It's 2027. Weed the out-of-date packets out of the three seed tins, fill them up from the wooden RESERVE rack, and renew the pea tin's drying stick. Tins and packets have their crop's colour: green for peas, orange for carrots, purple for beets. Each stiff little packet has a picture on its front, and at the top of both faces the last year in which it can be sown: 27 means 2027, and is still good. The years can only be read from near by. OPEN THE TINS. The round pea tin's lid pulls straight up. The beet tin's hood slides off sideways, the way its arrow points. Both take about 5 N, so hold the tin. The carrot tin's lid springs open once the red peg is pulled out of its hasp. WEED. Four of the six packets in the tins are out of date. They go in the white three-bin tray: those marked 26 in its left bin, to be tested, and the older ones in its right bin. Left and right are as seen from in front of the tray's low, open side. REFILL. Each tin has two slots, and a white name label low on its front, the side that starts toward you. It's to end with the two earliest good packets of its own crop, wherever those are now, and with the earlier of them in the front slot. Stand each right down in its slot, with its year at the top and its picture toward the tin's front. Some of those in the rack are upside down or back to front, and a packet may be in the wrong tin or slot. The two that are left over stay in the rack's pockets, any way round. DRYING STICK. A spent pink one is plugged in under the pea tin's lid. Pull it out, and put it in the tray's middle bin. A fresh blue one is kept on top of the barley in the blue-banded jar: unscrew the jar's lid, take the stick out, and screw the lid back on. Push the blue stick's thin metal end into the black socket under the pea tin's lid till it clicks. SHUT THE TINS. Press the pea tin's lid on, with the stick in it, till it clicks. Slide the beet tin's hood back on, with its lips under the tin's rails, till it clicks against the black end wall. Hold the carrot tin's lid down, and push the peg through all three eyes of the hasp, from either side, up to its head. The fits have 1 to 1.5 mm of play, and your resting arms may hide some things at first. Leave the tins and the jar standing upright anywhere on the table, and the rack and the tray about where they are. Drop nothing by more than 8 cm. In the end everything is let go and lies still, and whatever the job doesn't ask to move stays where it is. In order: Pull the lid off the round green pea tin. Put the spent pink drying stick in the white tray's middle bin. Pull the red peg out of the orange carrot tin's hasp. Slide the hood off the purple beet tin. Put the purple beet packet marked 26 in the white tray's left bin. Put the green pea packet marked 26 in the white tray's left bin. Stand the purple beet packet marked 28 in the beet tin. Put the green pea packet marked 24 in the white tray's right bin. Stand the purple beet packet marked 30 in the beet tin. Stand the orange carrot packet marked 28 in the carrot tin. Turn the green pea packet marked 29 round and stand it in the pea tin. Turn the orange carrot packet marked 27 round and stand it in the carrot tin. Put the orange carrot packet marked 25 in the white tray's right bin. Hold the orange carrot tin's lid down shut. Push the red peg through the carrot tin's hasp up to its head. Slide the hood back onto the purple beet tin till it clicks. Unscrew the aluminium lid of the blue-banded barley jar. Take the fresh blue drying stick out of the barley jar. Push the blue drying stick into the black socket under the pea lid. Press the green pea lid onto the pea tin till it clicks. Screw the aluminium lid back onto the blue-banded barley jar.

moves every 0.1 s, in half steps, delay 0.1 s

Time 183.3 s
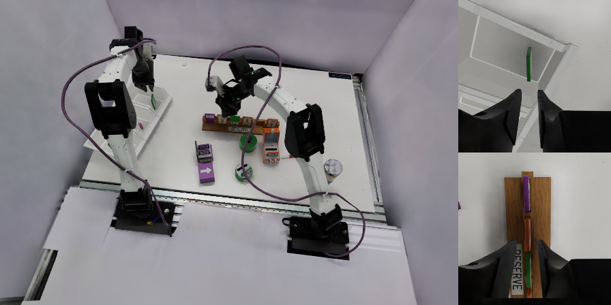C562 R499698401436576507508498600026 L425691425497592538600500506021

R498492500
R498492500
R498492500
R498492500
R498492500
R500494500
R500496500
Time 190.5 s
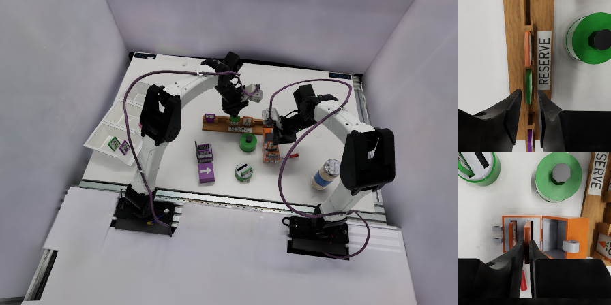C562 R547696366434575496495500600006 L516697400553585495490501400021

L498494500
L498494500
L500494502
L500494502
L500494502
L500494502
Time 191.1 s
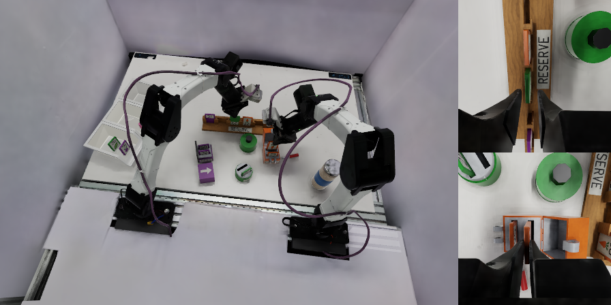C562 R547695366434575496495501600006 L515697400553585495490500400021

L500494502
L500494502
L500494502
L500494502
L500496502
L500496502
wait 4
R500506502 L497518506
R500512504502500500496 L493536513502498500500
R500518504 L491546511
R502522504 L490558505498498500500
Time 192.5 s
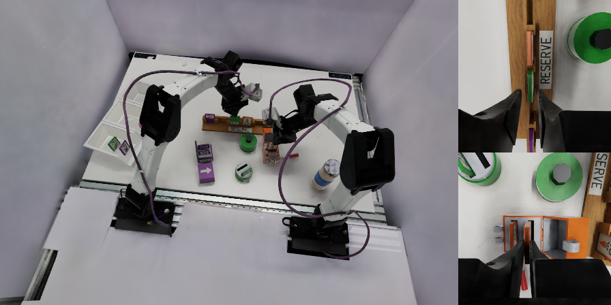C562 R547696366434575496495501600006 L515698401554584497491502400021

R502520502 L494550499
R502518500 L500534500
R502516498 L502526500
R502516498 L500526496
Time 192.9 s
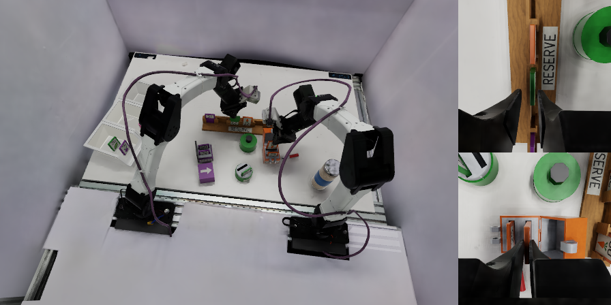C562 R547696366434575497495500600006 L515701402554584497492502400021

R502516496 L499526494
R502514496 L497526494
R502512496 L497524494
R502506500 L500518496
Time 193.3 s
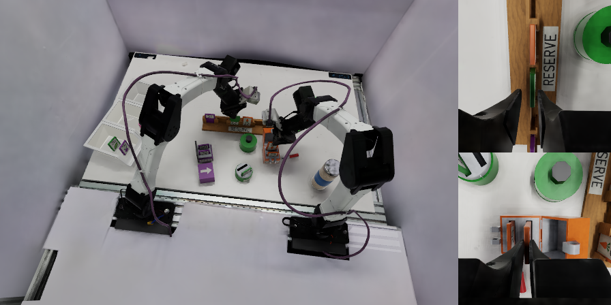C562 R547698366434575496495500600006 L514702401554584497492501400021

L500512498
L502508500
L500506498
L500506498
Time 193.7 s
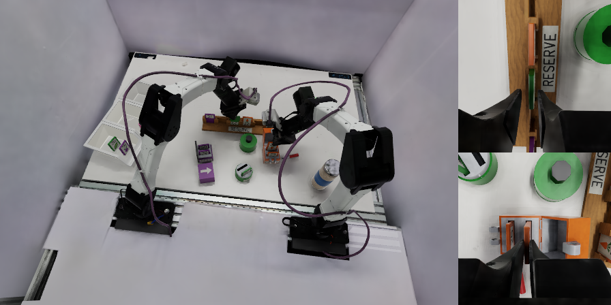C562 R547698366434575497495500600006 L514703401554584497492502400021

L500506498
L500506498
L500506498
hold
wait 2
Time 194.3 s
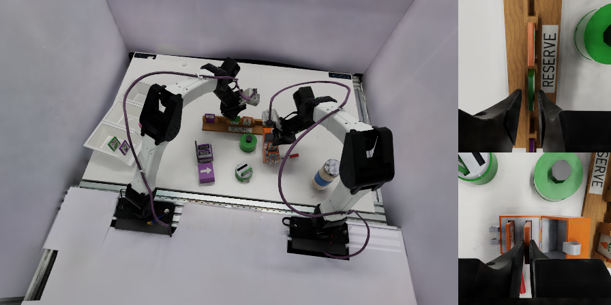C562 R547698366434575497495500600006 L514704401554584496492501400021

hold
L500498498500500500478
L500498498500500500478
L500498500500500500487
L500498502502500502495
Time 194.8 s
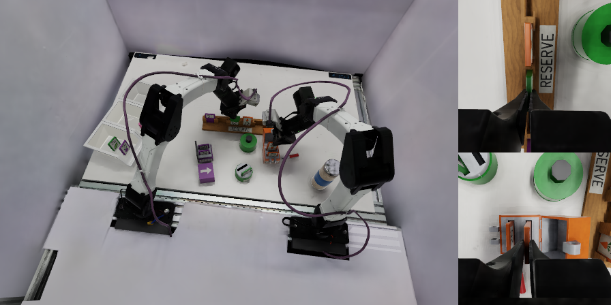C562 R547698366434575497495500600006 L514704401554584495491500400005

R498516502 L495472494498500502495
R499532506504500498496 L491444487496500504495
R498544502502500498496 L493412495498500502495
R498546500 L500388500502500500495
R496530502 L502382484489482489495
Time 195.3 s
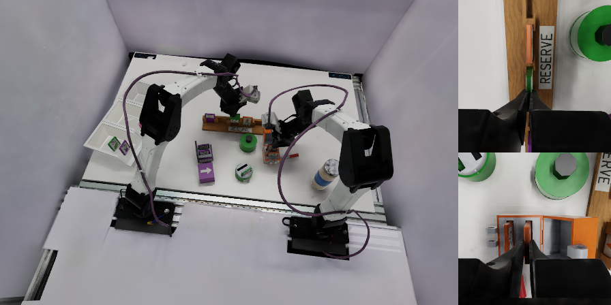C562 R547703366434575497495500600006 L515696401554584495491500400005

R496516502 L505392467475462477495
R494504505500500500514 L501394439447440457495
R494500505500500500513 L504366425433422439495
R494500505500500500511 L502340425430416427495
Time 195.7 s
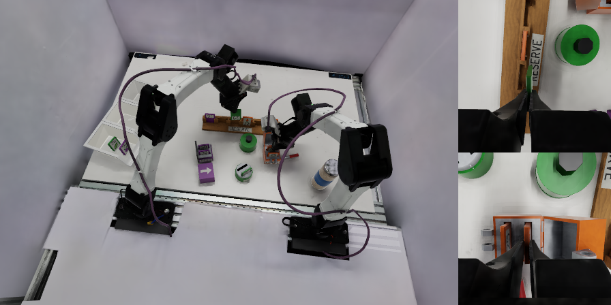C562 R547706365435576496495500600017 L513688395563578493512481402005

R494498505 L505326431431418423495
R496462504 L503332435429428423495
R498430504 L499346438423436424495
R480396504522492516500 L494358440421444424495
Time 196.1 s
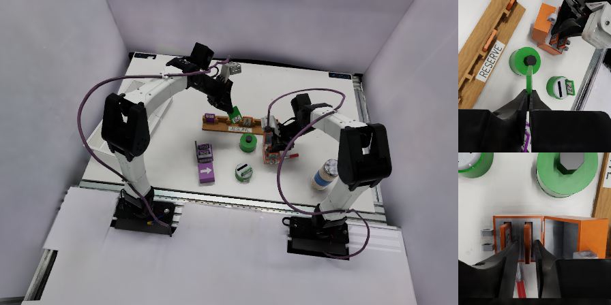C562 R548705366435576496495501600018 L510671385583556500535449422005

R466372500544482531500 L490360445419450424495
R448354487576470548505 L489360451428458427495
R432344481599460562505 L489360457436466428495
R427350476614454564500 L487372457449476435495
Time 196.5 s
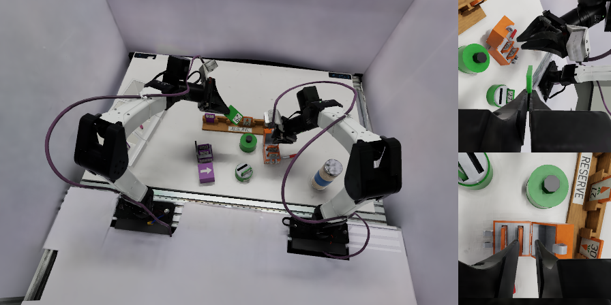C562 R544688365425566509489474596022 L506658375596528510530411465005

R427350480620452565500 L485386457459482440495
R430350481623450559500 L486408461477488450495
R433348479625448555500 L486428467492492459495
R437352475624450547500 L492440481503494472495
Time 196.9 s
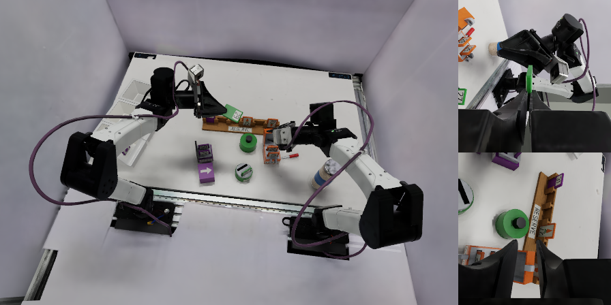C562 R536673361409536521487427567022 L504650369599509514511402486005

R442356468621450543500 L495448490508496481495
R448364465619454537500 L498454498509496487495
R454368465616458534500 L498462498509496491495
R453388471604464527500 L496468498507496493495
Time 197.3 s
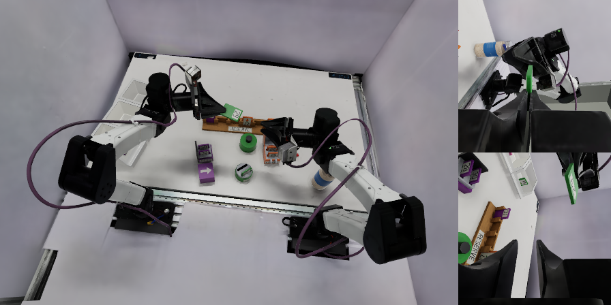C562 R529658359401510514493402521022 L504648368599503515505401486005

R451412477587468523500 L496472498507496493495
R444438488562478515500 L498476498508496495495
R441452498541486512500 L498484500506496495495
R458458499529494509500 L500494504
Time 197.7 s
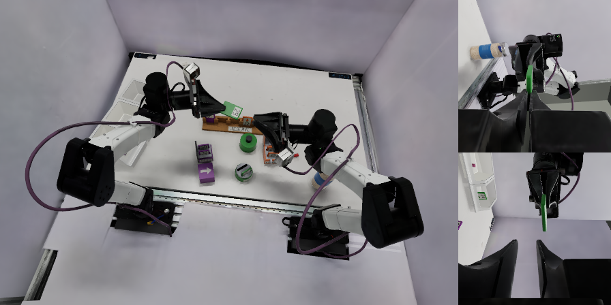C562 R521652357400500501500400492022 L503644367599500515502402482005

R476456505523500508500 L500502504
R495464509517504506500 L501506506
R499470508513506505500 L501506506
R499472506513504505500 L501506506
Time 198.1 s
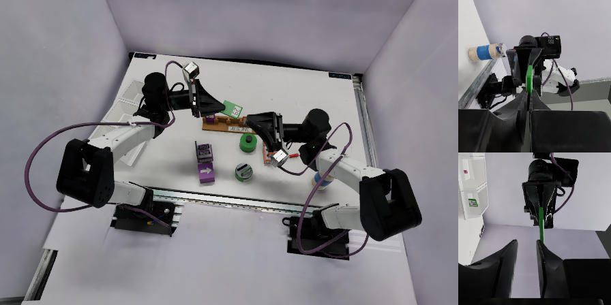C562 R518650357400499498502401487022 L503643367599499515502402482005

R499472508511504505500 L500504504
R499474506510504503500 L500504502
R498482504506502501500 L500504502
R498494500 L500504502
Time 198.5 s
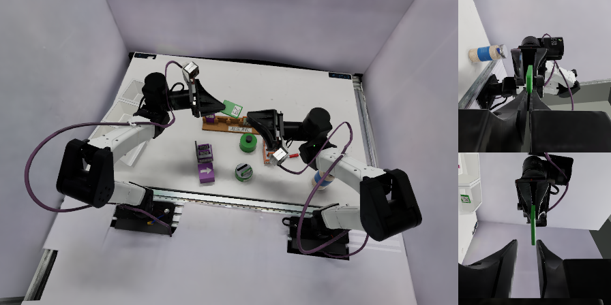C562 R518646358400497500503402482022 L503643367599499516502402482005

hold
R500504496
R500504498
R502504498
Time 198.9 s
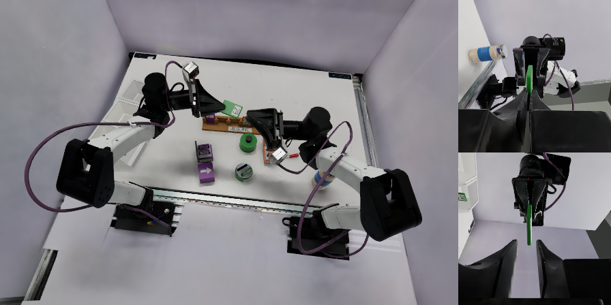C562 R518646358400497500503402481022 L503643367599499516502402482005

hold
hold
hold
hold
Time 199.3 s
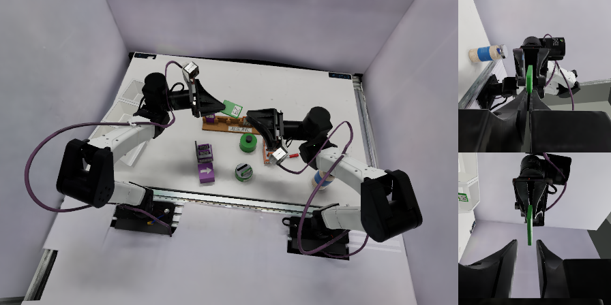C562 R518646358400497500503402482022 L503644367599499516502402482005

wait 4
R481498512500502500500
R462494524500506502500
R452492523500502500500
R452496525
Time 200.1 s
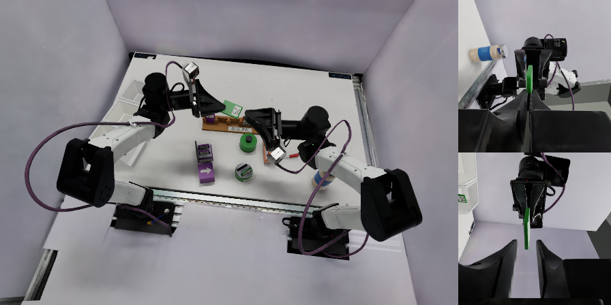C562 R514645358400497499503402482022 L503644368599499516502402482005

R472500521
R486504516
R491506513
R493506511
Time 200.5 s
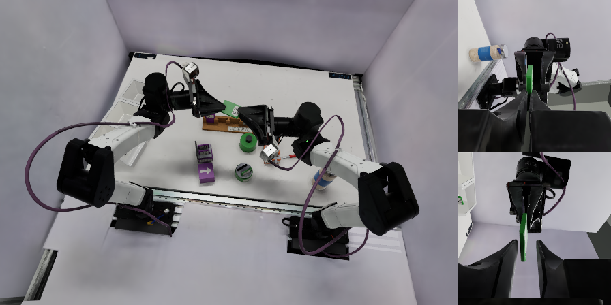C562 R511644360400497500503402482022 L503644368599500516502402482005

R493504509
R493504509
R495504509
R497502506
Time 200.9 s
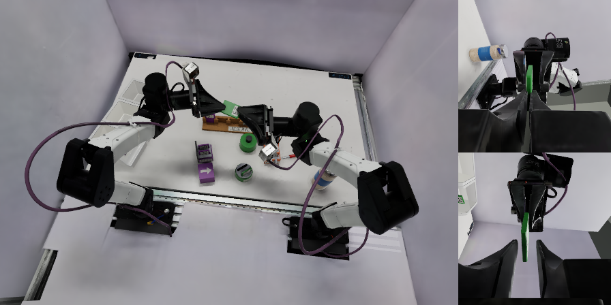C562 R511645360400497501502402482022 L503644368599500516502402482005

hold
hold
hold
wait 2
R500500498500498502479
